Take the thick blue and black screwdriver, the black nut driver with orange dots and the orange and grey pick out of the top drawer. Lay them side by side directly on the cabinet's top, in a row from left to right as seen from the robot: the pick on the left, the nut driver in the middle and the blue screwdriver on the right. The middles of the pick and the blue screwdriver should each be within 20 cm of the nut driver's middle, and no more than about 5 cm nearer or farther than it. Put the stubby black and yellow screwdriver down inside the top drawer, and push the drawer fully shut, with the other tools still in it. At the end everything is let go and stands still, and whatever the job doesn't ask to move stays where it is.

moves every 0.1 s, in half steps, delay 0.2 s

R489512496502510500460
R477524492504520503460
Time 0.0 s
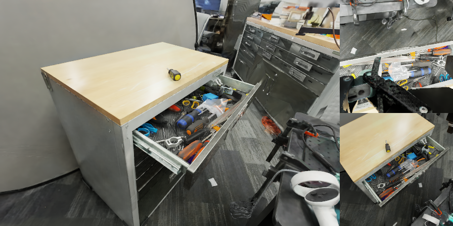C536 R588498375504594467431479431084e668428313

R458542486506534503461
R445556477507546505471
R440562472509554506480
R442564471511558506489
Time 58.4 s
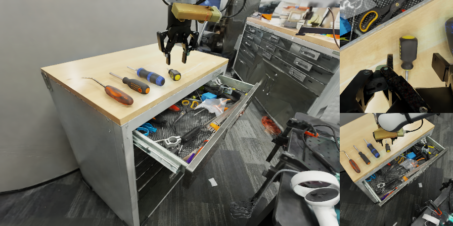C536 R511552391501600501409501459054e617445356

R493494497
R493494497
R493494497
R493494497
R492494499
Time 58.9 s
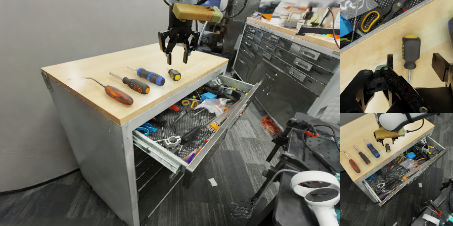C536 R511552391500600500409500460054e618445356

R494496499
R494498499
R496498499
R496500499
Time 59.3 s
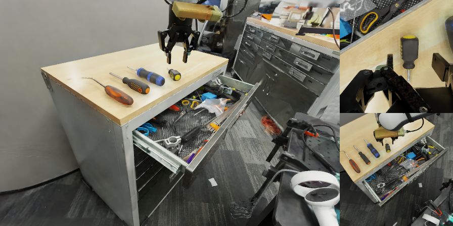C536 R511551391500600499408500461054e618445355

R496500499
R496500499
R496498501
hold
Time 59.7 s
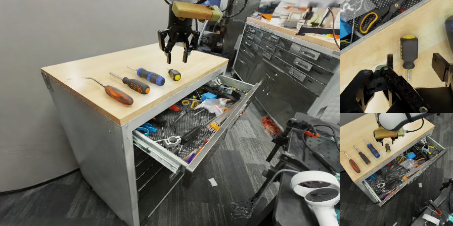C536 R510551391500600500408500461054e618445355

hold
hold
hold
hold
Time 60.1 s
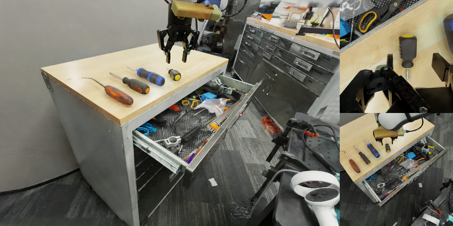C536 R510551391500600500408500462054e617445355

hold
R500520498500496498500
R501536496500494498500
R501550496500492498500
R500556500502490500500
R499552504502490500500
R501544506504490501500
R501536506504490501500
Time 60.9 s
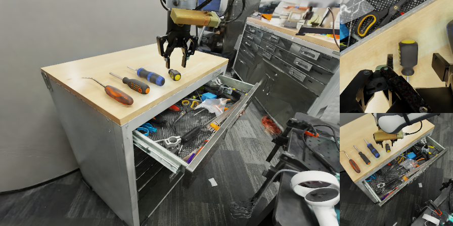C536 R510557389501600498408500460054e616447357

R501530506504492503500
R501528506504492503500
R501522506506492501500
R501524506506492501500
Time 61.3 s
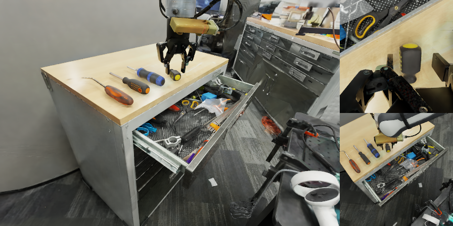C536 R510561389501600498408500460054e615448358

R501524506506492501500
R501522504504494501500
R501518504504494501500
R501514506504494503500
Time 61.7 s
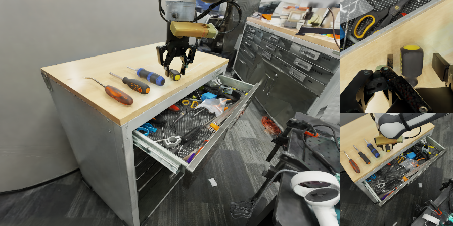C536 R510563390501600498409500459054e614449359

R501510506504494503500
R501508506504494503500
R501508506504494501500
R503508505504494501500
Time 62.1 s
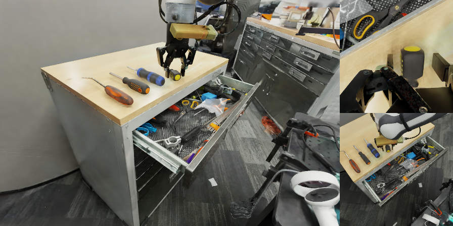C536 R510564390501600498409500459054e614449359

R502506502
hold
hold
hold
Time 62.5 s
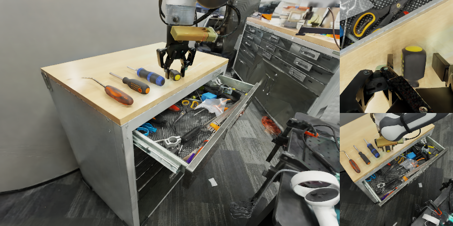C536 R510565390500600500410500457054e614449359

hold
hold
R502498502500500500460
R500498500500500500460
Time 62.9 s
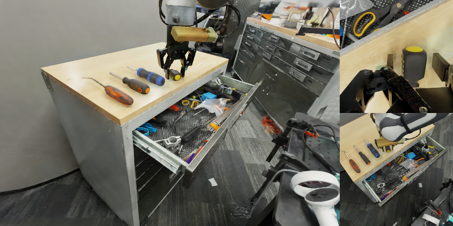C536 R510565390500600500410500456054e614449359

R500498500500500500460
R500498498500500500460
R500498498500500500467
R500498498500500500470
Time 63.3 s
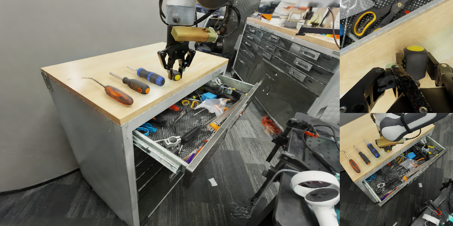C536 R510565390500600500410500457030e614449359

R500498498500500500470
R500498498500500500470
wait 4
R502470500
R502442500
R518430479500498500490
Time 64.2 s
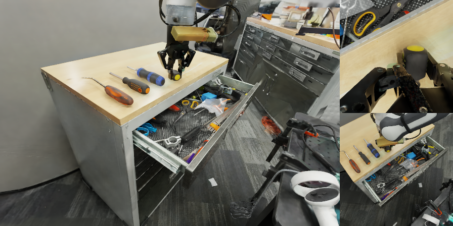C536 R510564390500600500410500456030e615449359

R538426458498494498490
R551438445496494497490
R566458431497492495490
R577476425499490496490
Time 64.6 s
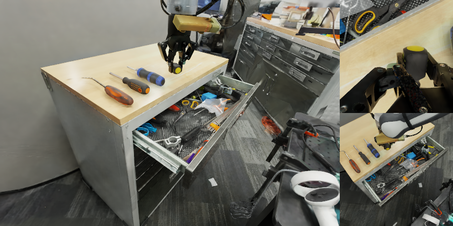C536 R511556387498600501411499454030e618445355

R582488420498490498490
R581492418500490500490
R580492420500490500490
R580492423500490500490
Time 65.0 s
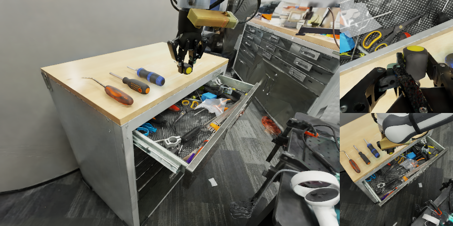C536 R520554376500600500414500449030e624438347

R571508428502490502490
R560526432502488502490
R550538438502488502490
R528556450500488502490
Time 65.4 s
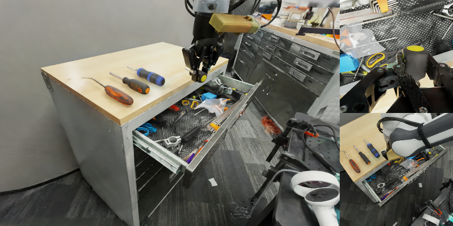C536 R530556364501600500418501443030e629433338

R507568465499490504490
R491580474499488504490
R478590476498490502490
R470598476496492501490
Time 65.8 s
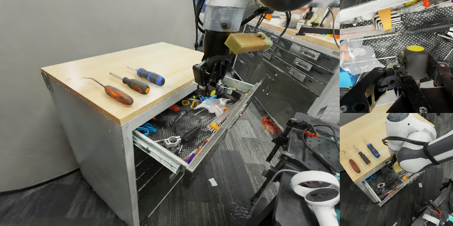C536 R534565358501600502423502437030e628433337

R466598477496494501490e433550563
R455594491e428556560
R444582504498500502490
R447558510
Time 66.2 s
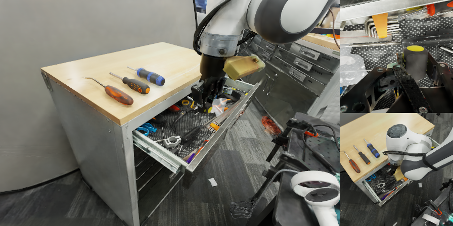C536 R533578355500600501427501432030e622438345

R446548518
R448540525
R450536527
R458528518500506500490
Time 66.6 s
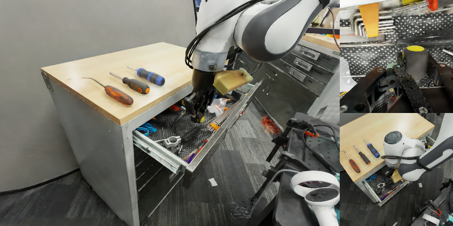C536 R528586356500600500428500430030e616443350

R467530512500506500490
R474530509
R478530508502506498490
R480526506502506500490
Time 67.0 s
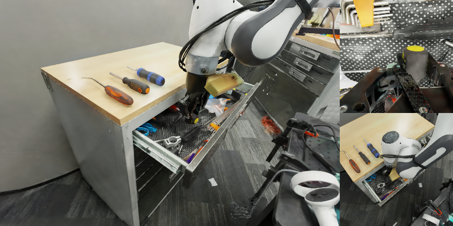C536 R525589358500600499428499430030e613447353

R480526506502506500490
R482526507502506500490
R482526507502506500490
R483524505502506500490
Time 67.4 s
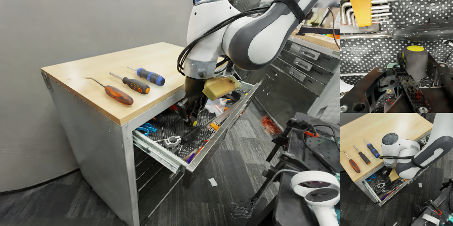C536 R525592358500600499428499430030e611448355

R483518505502506500490
R483514505502506500490
R482510507504506501490
R484508507504506501490
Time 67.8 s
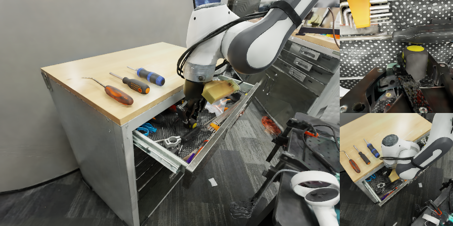C536 R525594358500600498428499430030e610450355

R484508507504506499490
R484508507502506498490
R487508506
R491506502
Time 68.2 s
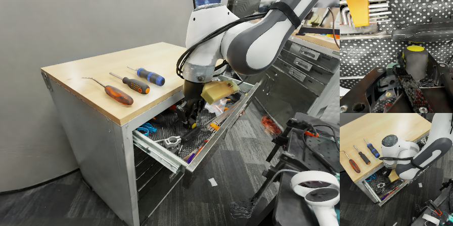C536 R524594358500600500427499431030e610450355

R498504502
hold
R504498503
R506498501
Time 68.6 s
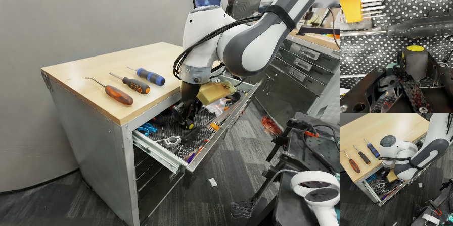C536 R522595359500600500426499432030e608451355

R506498501
R504498501
hold
hold
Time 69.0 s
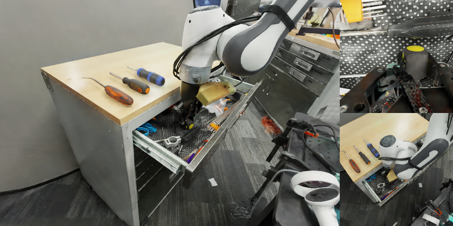C536 R522595359500600500426500433030e608451355

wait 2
R502498498500500500514
R502498498500500500513
R502498498500500500513
R502498500500500500507
hold
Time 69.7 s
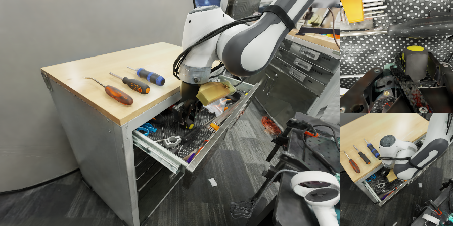C536 R523595359501600500426500433043e608451355

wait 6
R502468498
R502438498
R517404485501498504460
R534382470503496507460
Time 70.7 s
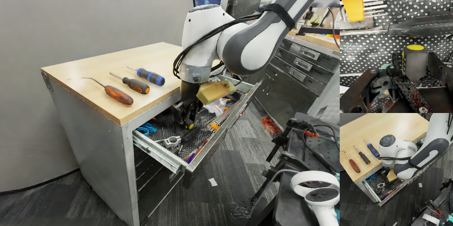C536 R522593359501600500426501432043e610449354

R562404453507490507460
R582434442511488508470
R593460436510488510479
R574480451506490511488
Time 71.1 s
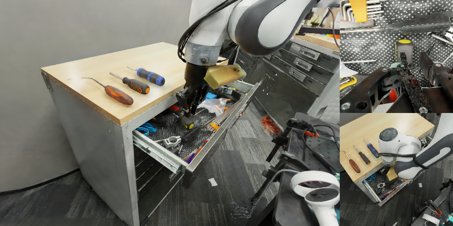C536 R526578354497600504428501431012e618441346

R572484455506492513500
R567484456508490514500
R571482446509490516500
R557482458508490514500
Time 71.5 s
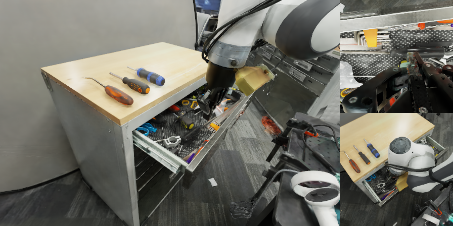C536 R537576345493599508431501427000e626433335

R559486458510490514500
R559490458511490516500
R565496447511488518500
R551496457508492514500
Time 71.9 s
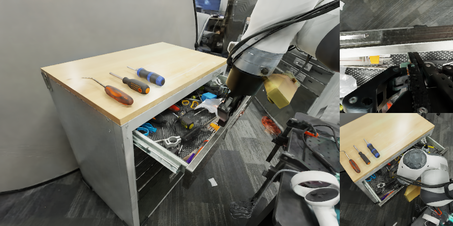C536 R546576338488599511435501424000e632430325

R542518463508494514500
R530538469508496514500
R517540475504498513500e467512569
R506566481498500512500e435530630
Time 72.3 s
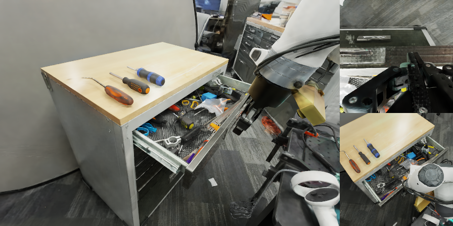C536 R554577332484597517439504421000e636429320

R491588482490500510500e411550668
R479578482486502508500e418550655
R460570496485504505500e419554648
R446560504485504503500
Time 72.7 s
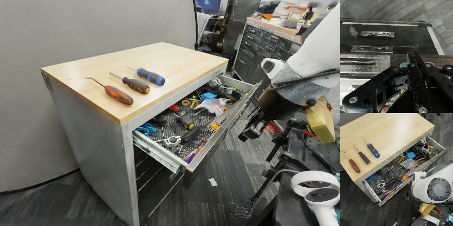C536 R558583332480596522441506420000e632430328

R433542508486502501500
R431526509490502500500
R425516518492500500500
R422510526492498500500
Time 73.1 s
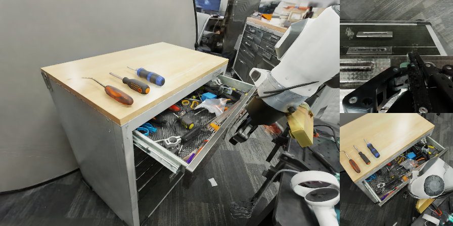C536 R552589336480596519438502421000e625435341

R416510535492496499500
R401504550494498501500
R398500556
R388500562
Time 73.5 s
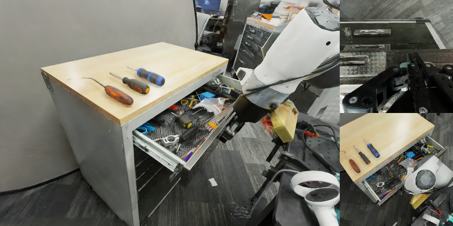C536 R546590340481597518438502421000e622438347

R384498566495498503500
R393500561495498503500
R390500563493496503500
R391500561493496503500
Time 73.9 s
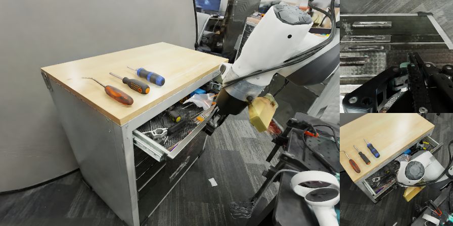C536 R536590348481596519438503422000e620442352

R397500558493498505500e467546545
R402500553493498505500e468544541
R412500546495498505500
R422502538495496503500
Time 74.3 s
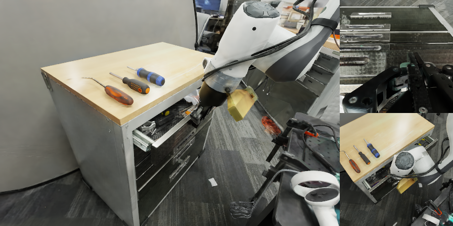C536 R526590355481597518438502421000e617446357

R431502532
R438502527
R443502524
R450502519
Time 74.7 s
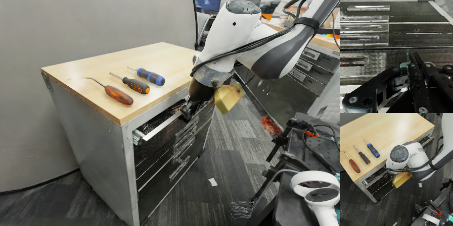C536 R520589359481597517438502421000e616449360

R450504517
R450504517
R450504517
R450504517
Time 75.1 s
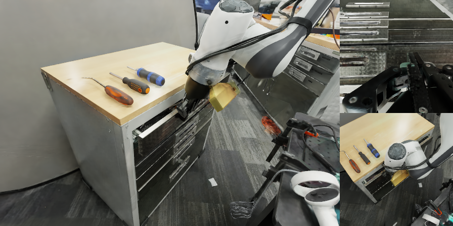C536 R518589361481597517439502421000e615450361

R455504514
R459504511
R462504507
R464504505
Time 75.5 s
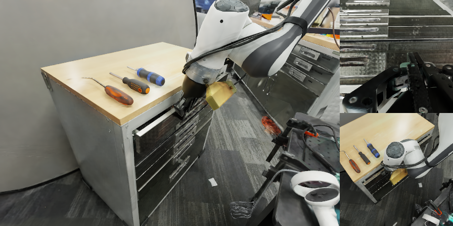C536 R516589362481597517438502421000e614451362

R466504506
R468504506
R473502503
R480502500
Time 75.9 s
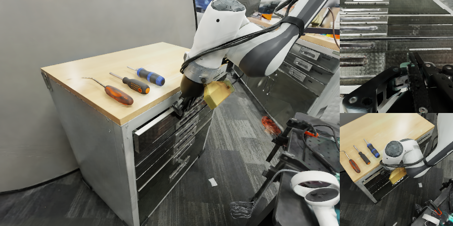C536 R514589363481597517439501421000e614452362

R486502499
R490500500
R489498502
R491498502
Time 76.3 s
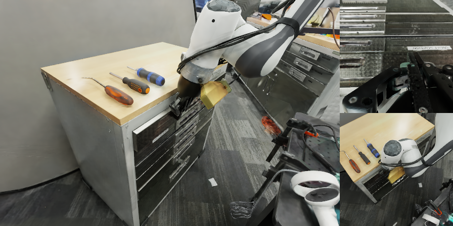C536 R513590363481597516439501421000e613453363

R491498502
R491498502
R491498502
R491498502
R491498502
R491498502
R491498502
R513492486498500500500
R534486470494500497500
R551450457491500492540
R567416446490500488540
R583384451491500484540
R597368461495498481540
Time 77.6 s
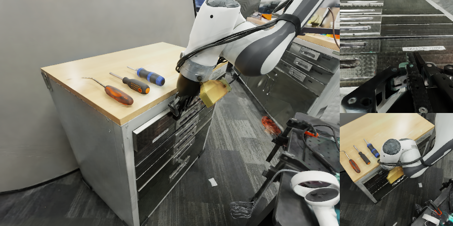C536 R512586358481598510439496421012e616450361

R599380472500498480540
R600400478502498480540e582410381
R590448488505498483540e553436402
R578486496507500485538
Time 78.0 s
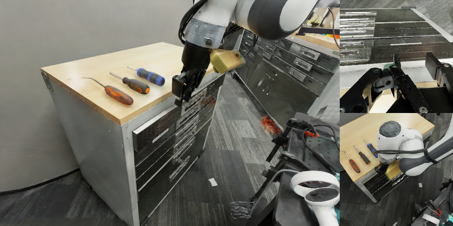C536 R516564353485599503439494421046e625441354

R569512501508500487529
R561522499506500489521
R557524501504502491512
R551522499504502491500
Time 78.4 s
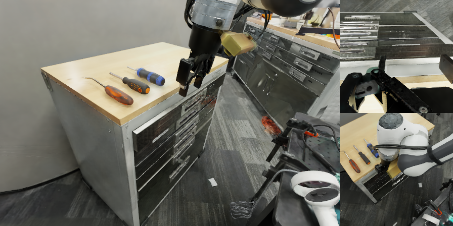C536 R519559352487599505440496420081e630436347

R545516500503502493500
R529510499503500494500
R514502499
R504498501
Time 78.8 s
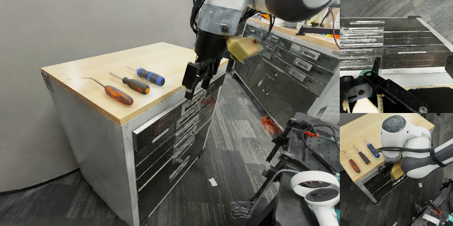C536 R525562352491599505439499421084e631435346

hold
R496498501
R496500499
R496502499
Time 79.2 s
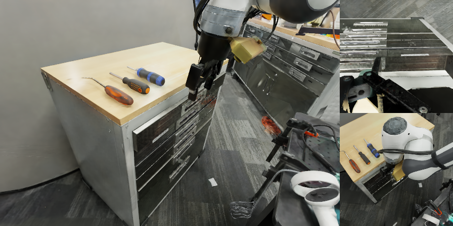C536 R526562352492599507439501421084e631434344

R496502499
R496502499
R496502499
R496502499
R496502499
R496500499
R496500499
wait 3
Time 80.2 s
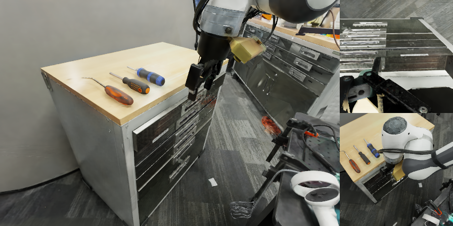C536 R526562352491599506439500421084e631434344

hold
hold
hold
hold
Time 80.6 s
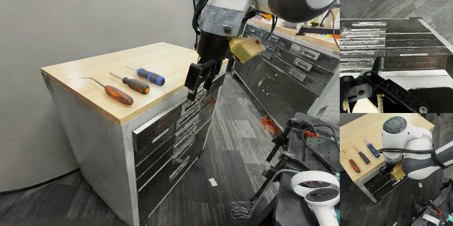C536 R526562352491599506439499421084e631434345

hold
hold
hold
hold
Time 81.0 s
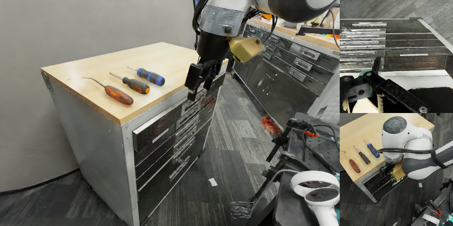C536 R526562352491599506439499421084e631434345

done
